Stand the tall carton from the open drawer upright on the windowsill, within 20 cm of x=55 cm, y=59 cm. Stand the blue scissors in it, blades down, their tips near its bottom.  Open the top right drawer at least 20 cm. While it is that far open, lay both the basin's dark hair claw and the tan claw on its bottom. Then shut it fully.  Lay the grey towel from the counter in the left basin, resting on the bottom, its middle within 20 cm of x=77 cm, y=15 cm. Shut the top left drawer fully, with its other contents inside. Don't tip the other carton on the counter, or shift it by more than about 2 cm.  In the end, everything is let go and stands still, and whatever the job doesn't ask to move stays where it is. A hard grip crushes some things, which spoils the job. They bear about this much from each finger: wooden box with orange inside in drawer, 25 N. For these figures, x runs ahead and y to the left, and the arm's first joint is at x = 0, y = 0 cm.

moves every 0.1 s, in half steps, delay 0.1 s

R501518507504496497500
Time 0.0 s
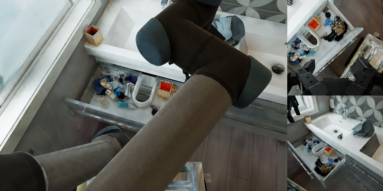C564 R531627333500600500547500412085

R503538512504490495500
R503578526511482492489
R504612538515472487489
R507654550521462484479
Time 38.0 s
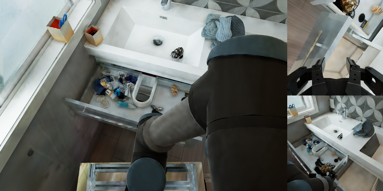C564 R595706310512588547463460584048

R335516675478418463506
R332520676480418464506
R329522677480418464507
R329524677480418464507
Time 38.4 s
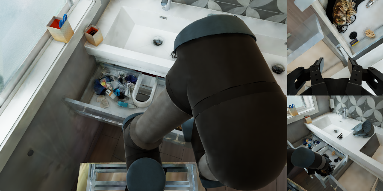C564 R576708332511590542431476569054

R335530673481420466506
R343536671481422466506
R361556666484430470500
R376576662485438472500
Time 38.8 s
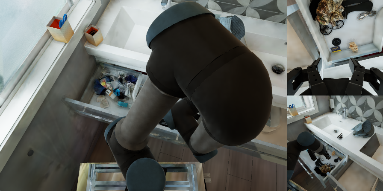C564 R557712352511592538410493543059

R409608649488452479500
R436636636492466485500
R464648616495478491500
R481652598497488496500
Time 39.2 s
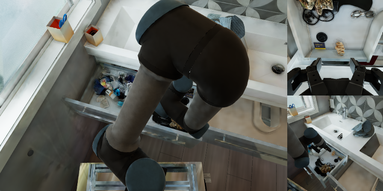C564 R547725370512593536403502525060

R493630574498494499500
R499608557
R500574536
R500546522
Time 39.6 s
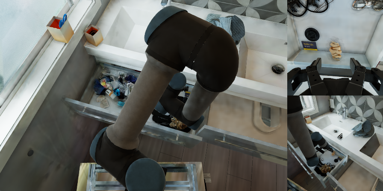C564 R546740379511593535403503523060

R499526511
R499512506
R498506504
hold
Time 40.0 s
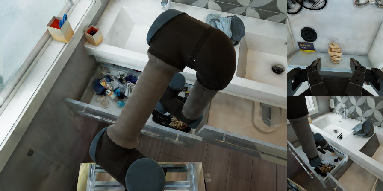C564 R547743380511593535403503523060

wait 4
R503514504501496498500
R506530510500492496500
R510552516498486495500
R513572524499482493500
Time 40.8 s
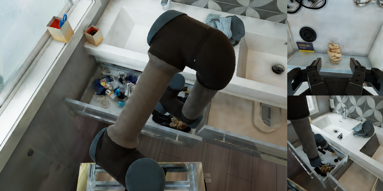C564 R547745381511593535402504521060

R514576527498484495500
R512576526498486495500
R511566523499492497500
R508558520
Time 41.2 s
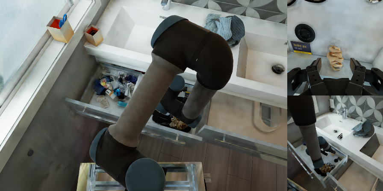C564 R548754384511593536401506515060

R506540514
R505524509
R502512505500498500460
R501506503500498500460
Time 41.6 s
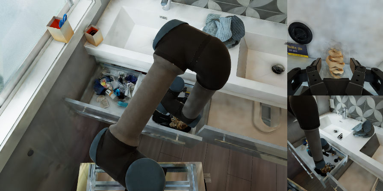C564 R549759386511593536401507514060

R500502500500498500460
hold
R498486495500500500460
R495470487498500499463
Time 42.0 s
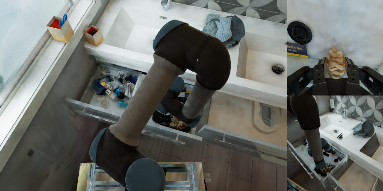C564 R549759386511593536401507513037

R494444471500500500463
R493418454500500500463
R493392437
R494374421
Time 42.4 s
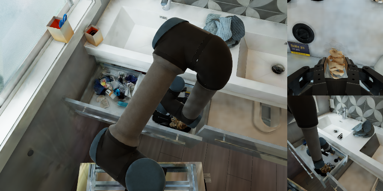C564 R548752382511593536401507513037

R496372418
R496374418
R496396431
R497416443
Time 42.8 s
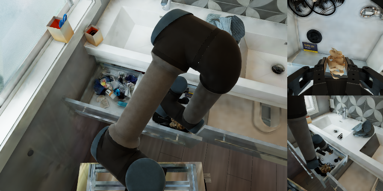C564 R548737373511593536401507513037

R497442461
R499464475
R498478486
R499488493
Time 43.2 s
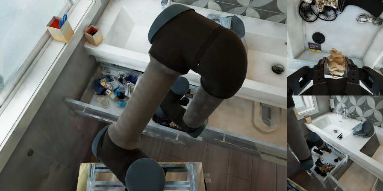C564 R547731369511593536401507513037

R500492496
R500494496
R501496498
hold
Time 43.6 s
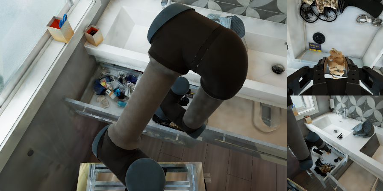C564 R547730368511593536401507513037

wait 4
R519498494
R537496487
R578492473
R611486463
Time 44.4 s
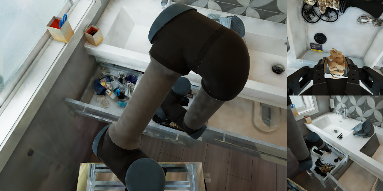C564 R550730367511593536401507513037

R652482449
R680480441
R701484435498502499490
R713488433497504501490
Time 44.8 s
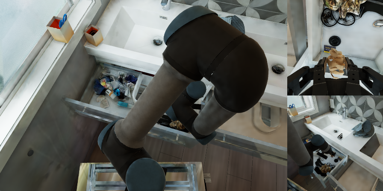C564 R568728361511593535401506513037

R719500433495508502490
R723510435493510505490
R711524441490512506490
R700534446489514508490
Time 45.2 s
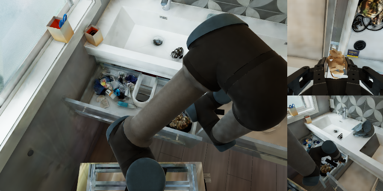C564 R594728353511594533401505516037

R674558458489512508490
R655578469489512508490
R617606488490508506490
R584630505493506505490
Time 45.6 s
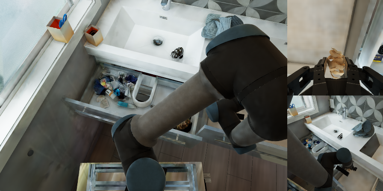C564 R615735349509596528402503521037

R553638515496504503490
R533638518
R517618515
R508596511
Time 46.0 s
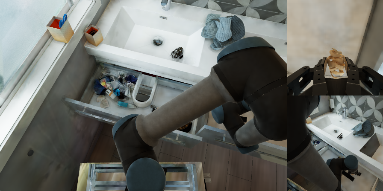C564 R621751350508596527403502523037

R504566506
R502542505
R501524503
R501514503
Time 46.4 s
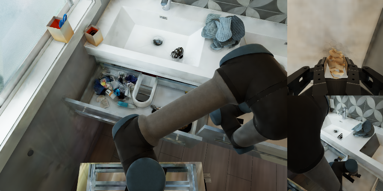C564 R622758351508596527403502523037

R499510502
R499508502
R499506502
R499504502
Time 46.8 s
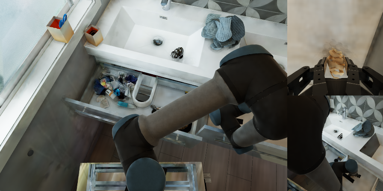C564 R622759351508596527403502523037

hold
hold
hold
hold
R500498500500500500522
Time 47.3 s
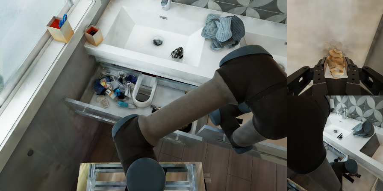C564 R622759351508596527403502523037

R500498500500500500522
R500480496500500500522
R497462492500500500522
R496424485500500500518
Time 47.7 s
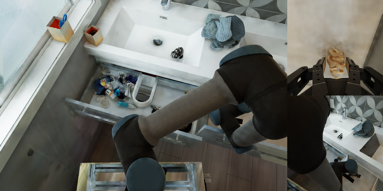C564 R621758351508596526403502523057

R493390479
R485350475499506502500
R477322473498510504500
R459302484496526507508
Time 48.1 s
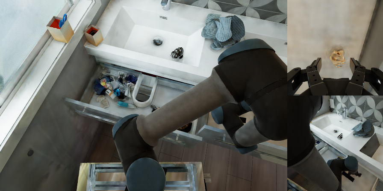C564 R620745349508596526403502524059

R441290493495540511508
R425286503495554515515
R414284512494564517515
R402290528493572519514
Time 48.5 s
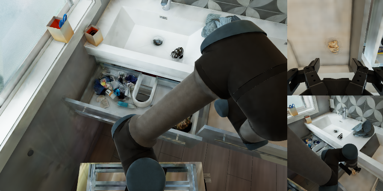C564 R614720349508597523409498540067

R396294540493580519513
R386316574493588519511
R380338600493594519510
R379378635491596518505
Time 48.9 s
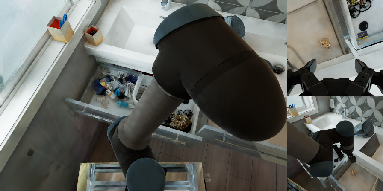C564 R602696355506598517428492569080

R379410661490598515505
R383444681491596514500
R385468695490596511500
R388486702490594511500
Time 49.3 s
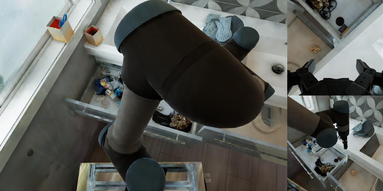C564 R588686375505599511462492592085

R389496706490594511500
R392502703490590511500
R394504700490588511500
R402508683491580509500
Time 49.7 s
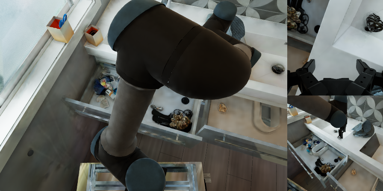C564 R575686400504600505500495600085

R408512671493574510500
R414528654494564508500
R418542640495556506500
R427566618496540505500
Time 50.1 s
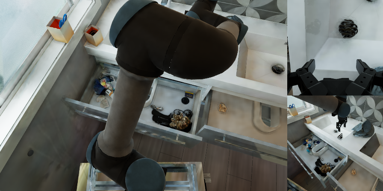C564 R564688420501600501530498595085

R434586599496526503500
R448586575498516504500
R460580554499508502500
R474558534
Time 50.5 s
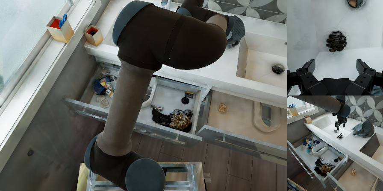C564 R557697431500600500540500592085

R483536521
R490520511
R495510506
R498506504
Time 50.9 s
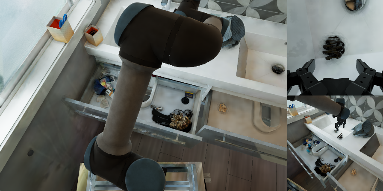C564 R555701433500600500541500591085

R499504502
hold
hold
hold
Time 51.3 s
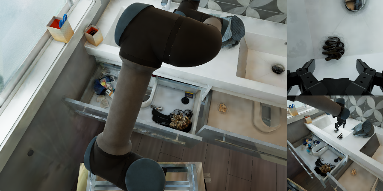C564 R555702434500600500541500591085

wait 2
R496520498500494500500
R491540496500488500500
R487568494500484500500
R485590490500482500500
R487598489500486500500
R489598490498490499500
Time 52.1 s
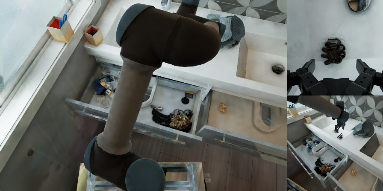C564 R554710434500600501535499594085

R493590492497494501500
R495582493
R496560494
R496540494
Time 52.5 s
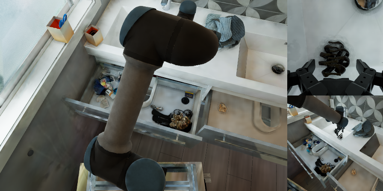C564 R553720433500600500533500594085

R498524495500498500460
R497512496500498500460
R497508496500498500460
R498504495
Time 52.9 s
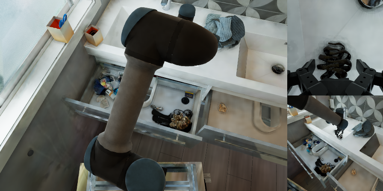C564 R553722433500600500532500595070

R498484495500500500460
R497460492498500499460
R498416490497500501460
R499376488500500500460
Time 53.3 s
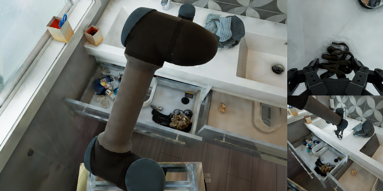C564 R553720433500600500532500595068

R504346482
R507328477
R508344475
R510364476
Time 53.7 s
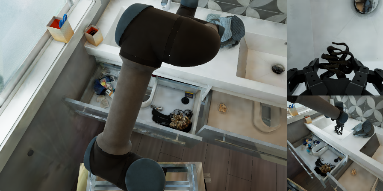C564 R553703431500600500532500595068

R508394479
R507418486
R505436489
R504446491
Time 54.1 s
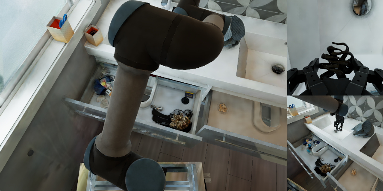C564 R553692429500600500532500595068

R505460494
R506468496
R505476498
R506480501
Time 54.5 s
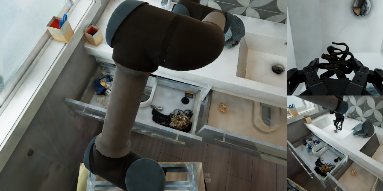C564 R553689428500600500532500595068

R506484501
R505486503
R505486503
R504490502
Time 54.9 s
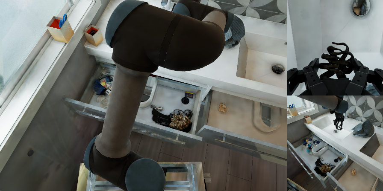C564 R553688428500600500532500595068

R502492501
hold
hold
hold
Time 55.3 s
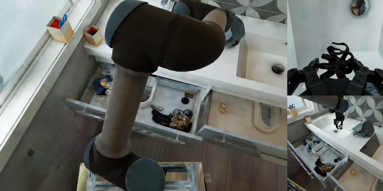C564 R554686428500600501532499595068

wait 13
R510502485
R518500467
R540496435
R559488406
R583480371
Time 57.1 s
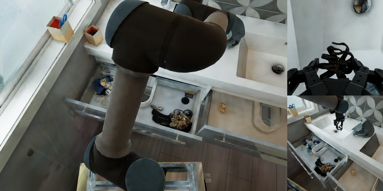C564 R556687423500600500532500595067

R599476343
R611474323
R617472310
R621472303
